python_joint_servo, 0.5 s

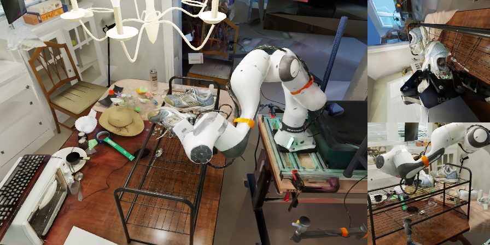R joints 21 41 34 -76 -66 64 52, 565 238 409, 14 -88 -45, 7 47 -88, 50. Camera 555 1106 1171, 2 -77 -64, -100 -3 0
arm.servo_j([0.361, 0.707, 0.592, -1.333, -1.157, 1.110, 0.915])
arm.gripper.move(0.050)

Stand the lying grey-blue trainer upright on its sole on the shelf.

arm.servo_j([0.430, 0.799, 0.535, -1.217, -1.237, 1.046, 0.869])
arm.gripper.move(0.051)
